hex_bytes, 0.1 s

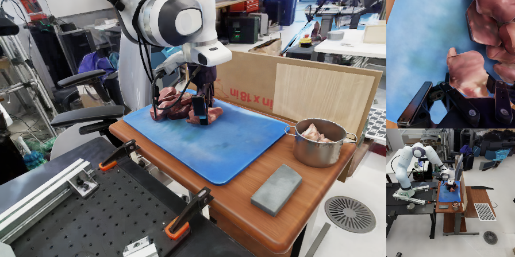R 1 335 581, 0 100 0, 24 0 97, 65. Camera 358, -6 54 84, 99 11 0

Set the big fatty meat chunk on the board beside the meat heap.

800800800800800800A2C
